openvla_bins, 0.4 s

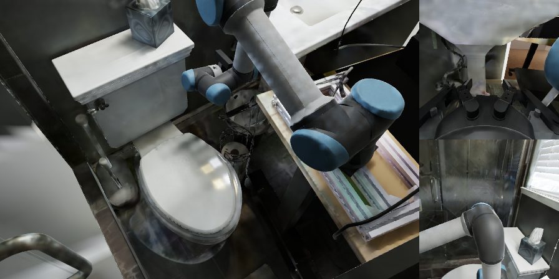R 155 -301 1257, 81 -30 50, 55 70 -46, 76. Camera 1162, 0 -55 -84

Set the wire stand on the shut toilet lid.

87 172 72 114 110 144 227
